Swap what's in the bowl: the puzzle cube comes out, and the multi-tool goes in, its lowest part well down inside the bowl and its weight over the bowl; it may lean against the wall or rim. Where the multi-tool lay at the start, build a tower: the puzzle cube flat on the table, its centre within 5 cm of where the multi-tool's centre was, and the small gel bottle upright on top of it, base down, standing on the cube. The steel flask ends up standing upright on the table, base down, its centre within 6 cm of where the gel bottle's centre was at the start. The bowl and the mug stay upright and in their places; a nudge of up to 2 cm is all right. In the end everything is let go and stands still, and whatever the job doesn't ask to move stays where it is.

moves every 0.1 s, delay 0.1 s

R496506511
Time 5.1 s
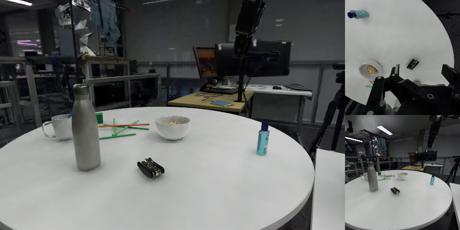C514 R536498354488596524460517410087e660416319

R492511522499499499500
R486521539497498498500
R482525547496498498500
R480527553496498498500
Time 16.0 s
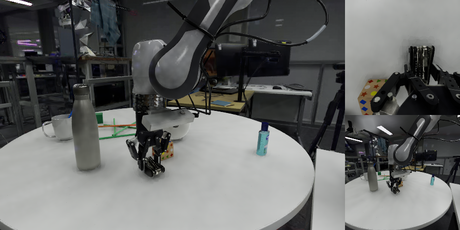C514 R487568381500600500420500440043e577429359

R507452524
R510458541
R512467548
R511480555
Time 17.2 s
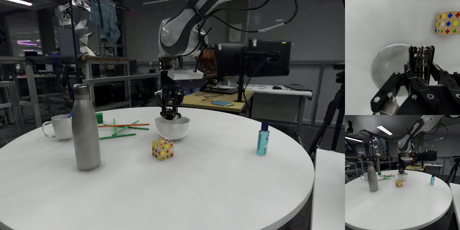C514 R502550445500600500420500441043e585430377

R504503531
R500501512
R499499503
hold
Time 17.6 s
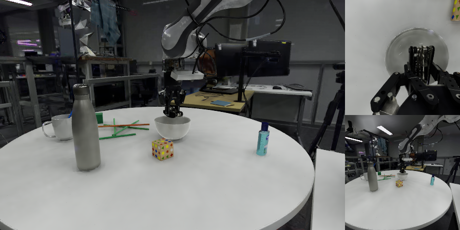C514 R502551451500600500420500440043e584433380

hold
hold
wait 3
R500510500
R500521501
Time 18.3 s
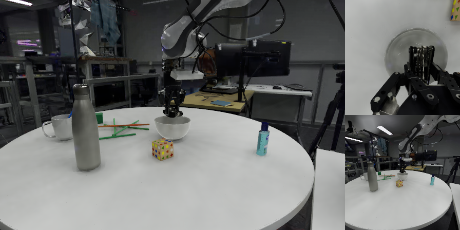C514 R503551450500600500420500440043e583434381

R500536501
R499542502
R499535501
R499526501
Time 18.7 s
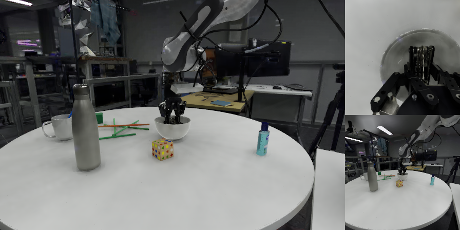C514 R503567451501600500420500441043e580439384

R498515501
R499513501
R498508501
R499503500
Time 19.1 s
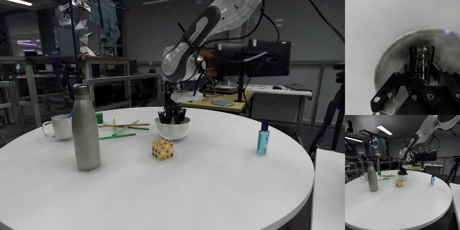C514 R503572451501600500420500441043e578442385

hold
hold
hold
hold
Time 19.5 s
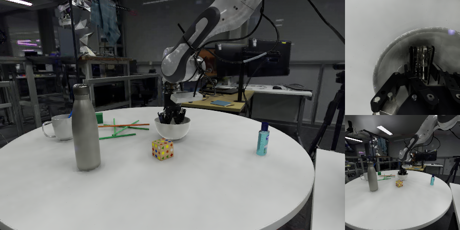C514 R503572451500600500420500440043e578443385

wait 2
R500500500500500500514
R500500500500500500513
R500500500500500500513
R500500500500500500507
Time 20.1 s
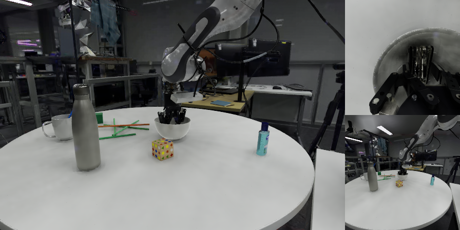C514 R503572451500600500420500440056e578443385

hold
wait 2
R500488499
R500474499
R499453490
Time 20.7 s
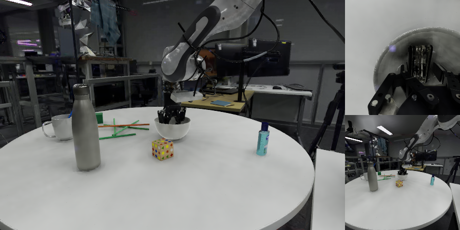C514 R502565450500600500420500440056e581438382

R499444481
R495455463
R493470452
R491494443501499499508
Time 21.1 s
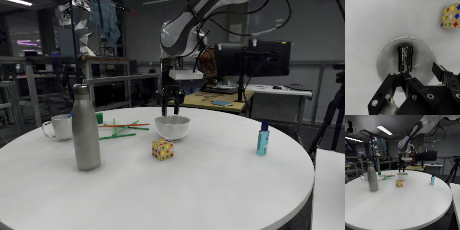C514 R500549437500600499420499440056e585429375

R491505441501498500508
R492517442501498500511
R492521446501499500505
R493518461501499500506
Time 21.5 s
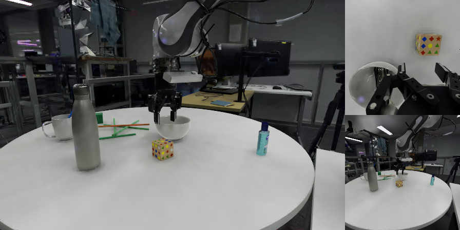C514 R495555411500600499422500437069e585425367

R495514473
R498507490
R499503498
R500499502
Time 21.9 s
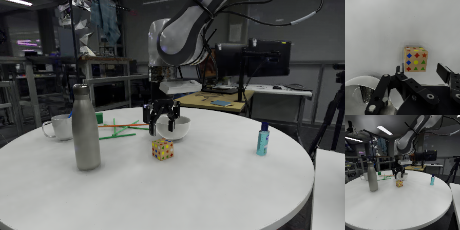C514 R494557406500600500422500437071e584425365

hold
hold
hold
R501510501
R501519501
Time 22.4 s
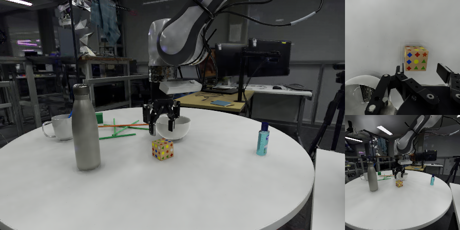C514 R495559406500600500422500437071e582427366

R499527501
R498526501
R498520501
R498516501
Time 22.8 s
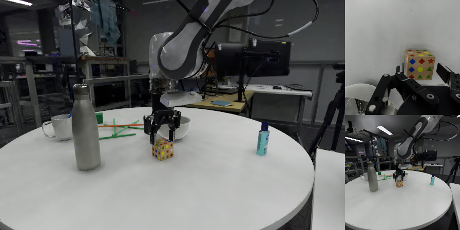C514 R495568406500600500422500437071e579430368

R499509501
R499503501
R499498501500500500460
R499497501500500500460
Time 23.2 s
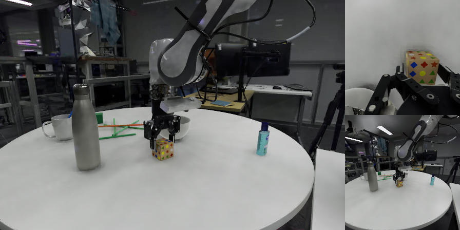C514 R495570406500600500422500437063e578431368

R500498500500500500460
R500499500500500500460
R501500500500500500460
R500500500500500500460
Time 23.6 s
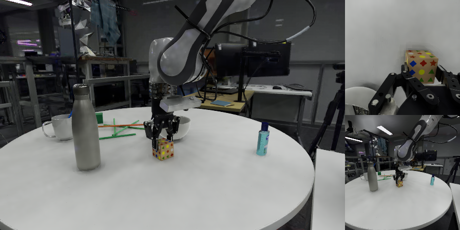C514 R495570406500600500422500437054e578431368

R500500500500500500460
R498491494
R496482487
R491482467
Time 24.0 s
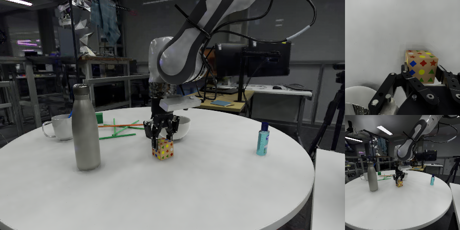C514 R493565402500600500422500437054e579430365

R488490452
R486501447
R486503453
R491505471
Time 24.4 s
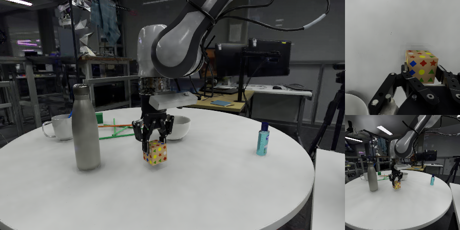C514 R488564384500600500422500437054e578428360

R494509482
R498514495
R498515500
R498508501
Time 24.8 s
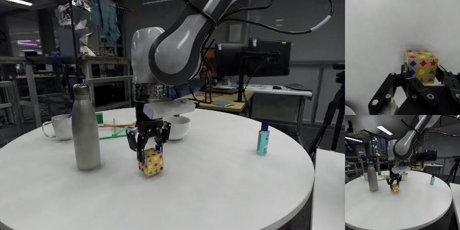C514 R487569379501600500422500437054e576429358

R498502501
hold
hold
hold
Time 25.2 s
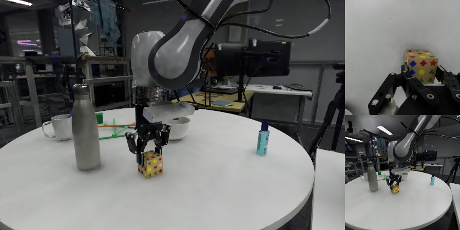C514 R487570379500600500422500437054e575430359

R500499500500500500518
R500499500500500500518
R500499500500500500518
R500500500500500500511
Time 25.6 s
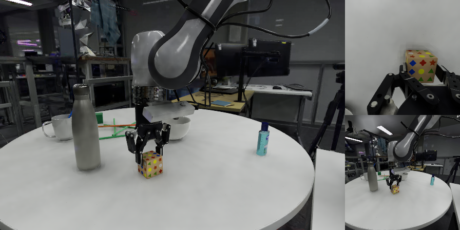C514 R487569379500600500422500437070e576430359

hold
hold
hold
R502488500
R504475501
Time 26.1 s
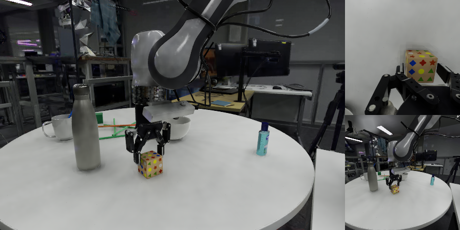C514 R487569380500600500422500437071e578428358

R519458506
R532453510
R547462515500490500500
R552472515500480500500
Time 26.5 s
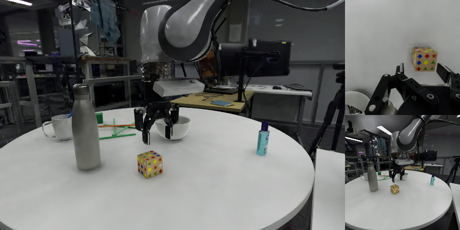C514 R501550385501600501429501430071e593418355

R557483517499473500500
R557486518499470501500
R558491519499468501500
R557495518499468501500
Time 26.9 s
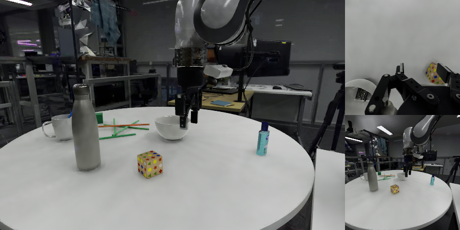C514 R525545392501600501467501406071e609411351

R557498519499469501500
R557498520499469501500
R558498519500468501500
R557498519500468501500
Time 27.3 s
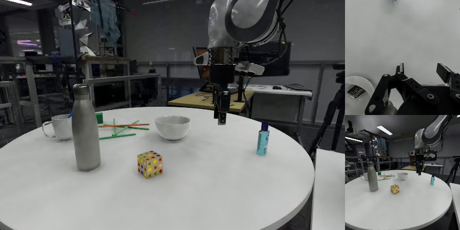C514 R548544401501600500514500401071e623408346

R558498519500468501500
R558498520499468501500
R556498520499469501500
R555498519500470500500
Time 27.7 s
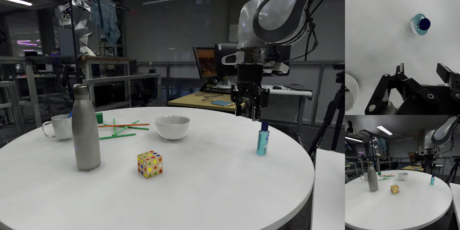C514 R572544409500600500557500418071e634407342

R543499514500477500500
R532499510500483500500
R514499504500491501500
R504500501
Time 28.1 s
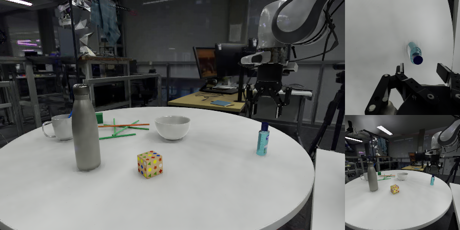C514 R583543413500600500573500431071e640408339

hold
hold
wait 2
R500509500
R501518501
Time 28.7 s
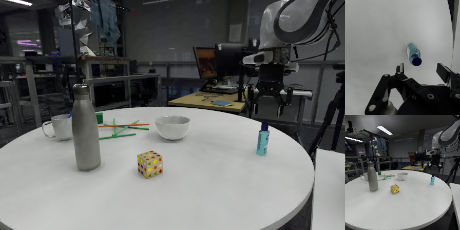C514 R583545412500600500573500431071e638407342

R501531502
R499535502500499500500
R499531501
R499523501
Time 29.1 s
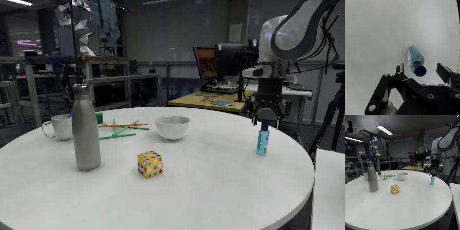C514 R583557413500600500573500432071e630407349

R500516501
R500515500
R500510500500500500480
R499503501500500500480
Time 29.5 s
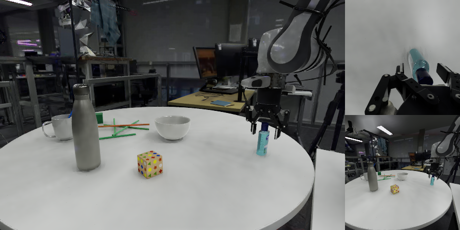C514 R583563413500600500573500432068e624408354

R499497501500500500460
R500496500499500500460
R501497500499500500460
R501498501500500500460
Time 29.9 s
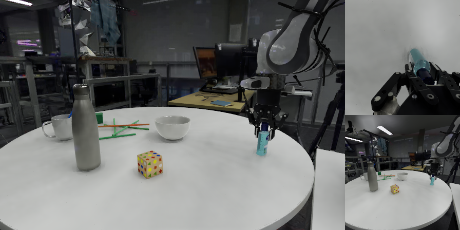C514 R583562413500600500573500432032e623408355

R500500500500500500468
R500500500500500500469
R500500500500500500469
R495490498
R490480497
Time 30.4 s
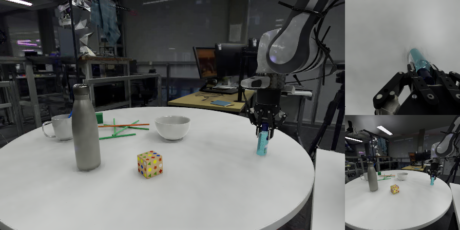C514 R583562413500600500573500432031e625408353

R472476490
R458480485500502500490
R446489480500503499490
R445492480499503499490
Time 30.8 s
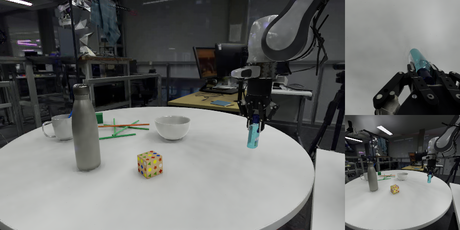C514 R564553406500600501572501430031e625407349

R446492482499503499490
R444492482499504500490
R445492481500504500490
R445492482
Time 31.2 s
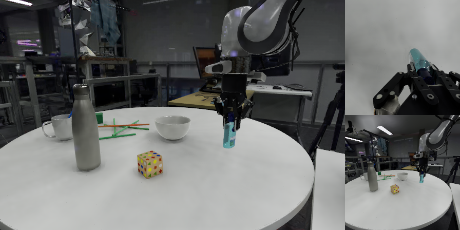C514 R541550398499600500568501427031e616409350

R445492482500503499490
R445492482499504499490
R445492482499503499490
R445491482500503500490
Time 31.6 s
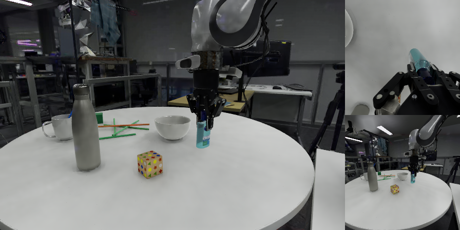C514 R518546390500600500565500424031e605412352

R445491482500503500490
R445492481500503499490
R448493484500503499490
R450492485500503499490
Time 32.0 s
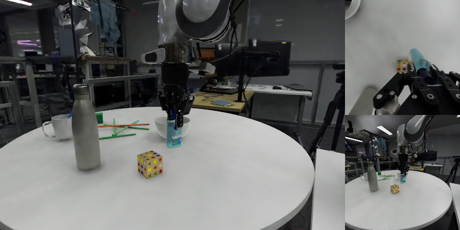C514 R498543383499600500562500422031e596415353

R463494489
R472495492
R487498497
R496499500
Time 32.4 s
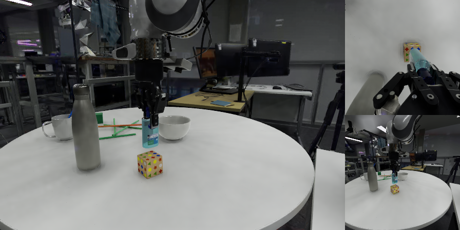C514 R486542379500600500561500421031e588419354

R502499501
R501499501
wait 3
R501507501
R501515501
R500517501
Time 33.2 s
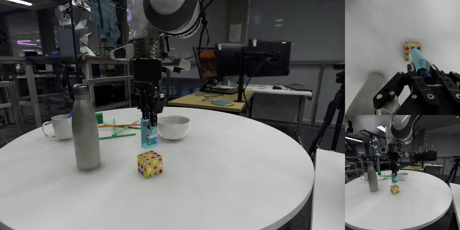C514 R487544379500600500561500421031e587420354

R498513501
R499507500
R499507500
R499506500
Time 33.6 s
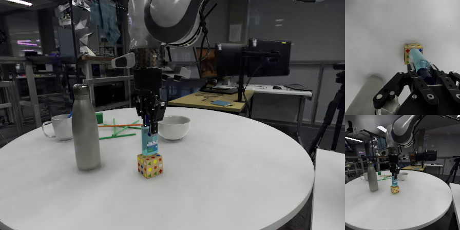C514 R487548379500600500561500421031e585421354

R498503501
hold
hold
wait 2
R499500500500501500531
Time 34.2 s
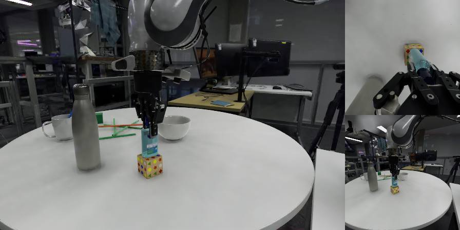C514 R487549380500600500561500421031e585422355

R499500500500501500531
R500500500500500500531
R500501500500500500523
R500501500500500500515
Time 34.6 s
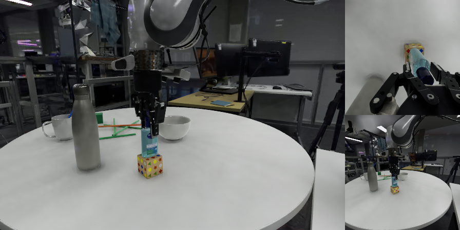C514 R487548380500600500560500420059e585422355

R500501500500500500506
hold
hold
R499487500
R498474500
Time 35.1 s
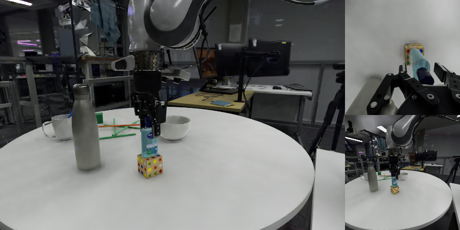C514 R486548380500600500560500420062e586421354

R491454501
R484445502
R472449504499503500500
R466457505499506500500
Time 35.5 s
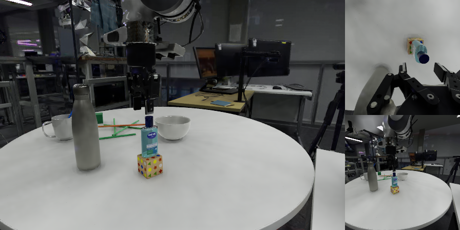C514 R478525381499600500558501419062e587420354

R461468506499517503505
R459472505498527506505
R459476505498531507507
R457478505498531507500
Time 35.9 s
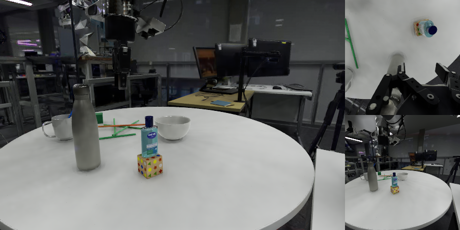C514 R463514384491600500528502404067e582424355

R454483506498530507508
R454485506498530507500
R462488506499525506506
R469490504500520504500
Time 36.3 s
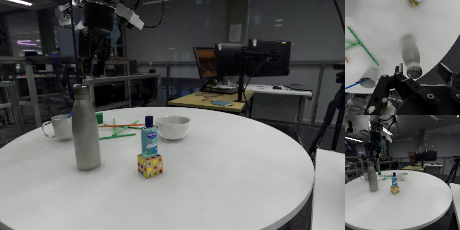C514 R444508387480598504482500402076e574431355

R485495502500510501500
R496498500
R502500500
hold
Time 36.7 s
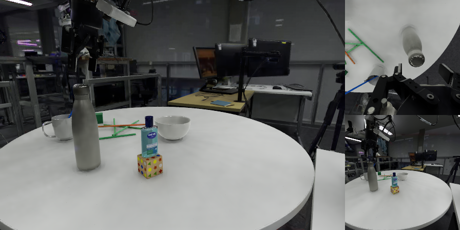C514 R441507387480598505477500403078e570434355

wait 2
R498511499
R495522499
R492532501
R492532501
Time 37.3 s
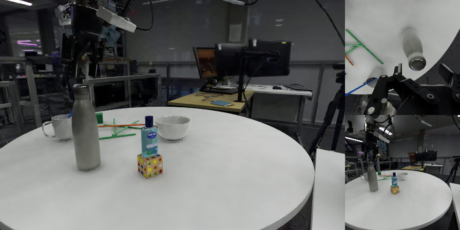C514 R440515387481598505477500403078e569436355

R494523501
R496518500
R497508500500500501486
R498503500500500501486
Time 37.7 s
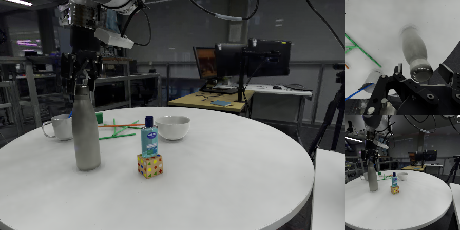C514 R438523387480598505477500403074e567439356

R500498500500500500460
R501497499499500500460
R501498499499500500460
R500499500500500500460
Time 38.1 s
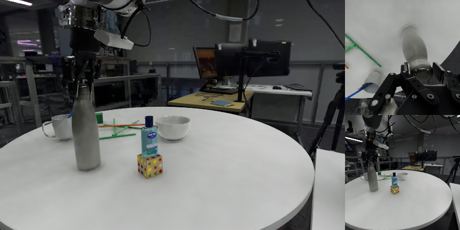C514 R438522387480598505477500403046e567439356

R501500500500500499460
R501501500500500499460
R500501500500500500460
R499501501500500500460
